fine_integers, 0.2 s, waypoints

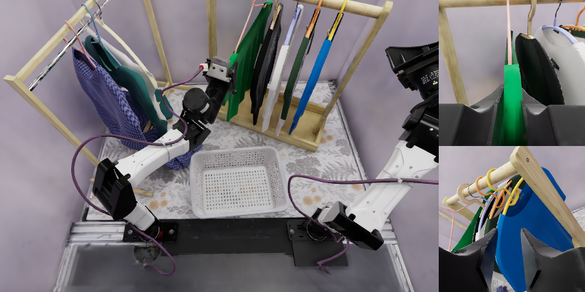R 285 -377 564, 100 0 7, 5 -76 -65, 30. L 388 -1 457, 83 -40 39, -42 -91 -2, 14. Camera -191 30 943, 52 2 -86, 0 -100 -2
28546,-37673,56371,-17339,6395,-18665,3014,38783,-99,45662,15190,-3650,23134,1390

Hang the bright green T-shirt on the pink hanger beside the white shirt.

28548,-37674,56366,-17341,6395,-18665,3086,40666,-364,43114,15431,-3525,23211,0
